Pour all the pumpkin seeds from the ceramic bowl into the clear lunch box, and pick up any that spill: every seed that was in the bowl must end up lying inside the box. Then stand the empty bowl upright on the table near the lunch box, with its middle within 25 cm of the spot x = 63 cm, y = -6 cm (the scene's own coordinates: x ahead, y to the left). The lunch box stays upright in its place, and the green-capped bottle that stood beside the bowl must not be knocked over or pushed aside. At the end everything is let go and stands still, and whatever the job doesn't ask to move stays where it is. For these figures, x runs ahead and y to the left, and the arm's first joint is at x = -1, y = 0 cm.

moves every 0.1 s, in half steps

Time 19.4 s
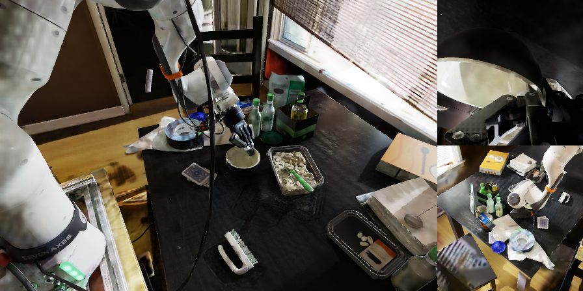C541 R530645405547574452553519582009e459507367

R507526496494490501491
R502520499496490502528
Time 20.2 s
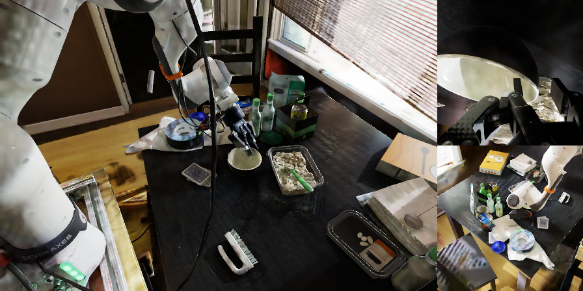C541 R529643408550572452552519583037e458507368

R463376520497496504500
R475396505498496505500
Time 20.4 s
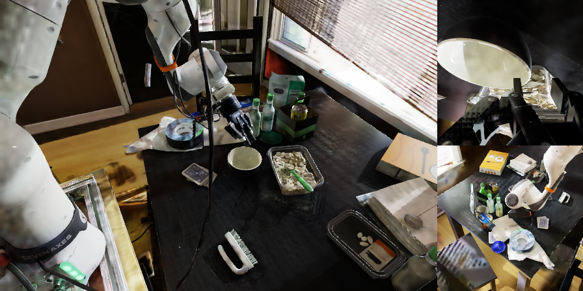C541 R528635412551572453552518584037e455504367

R480432488498496508500
R479474478497498511500
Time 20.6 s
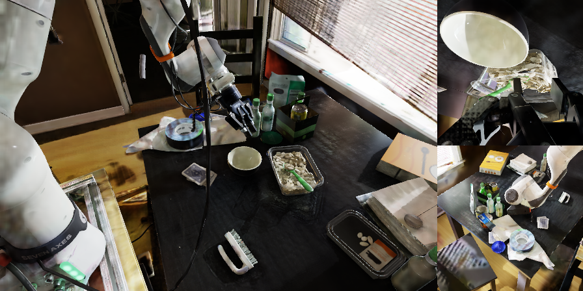C541 R528628412552571453551518584037e453500365

R476500477497498511500
R478510480497498511500
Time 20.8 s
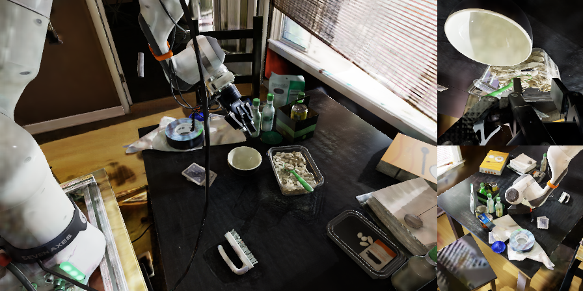C541 R528628411552571453551519584037e453500365

R481510483497498511500
R484504488500498509500
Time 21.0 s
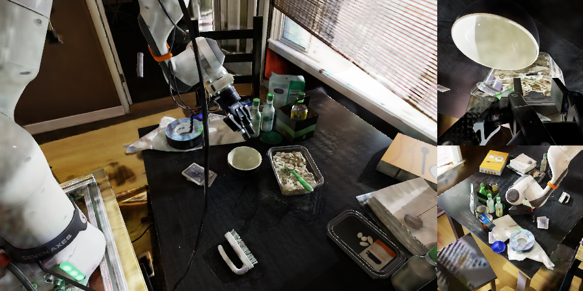C541 R526629410550572452551521584037e453499365

R491500496501498506500
R496496500
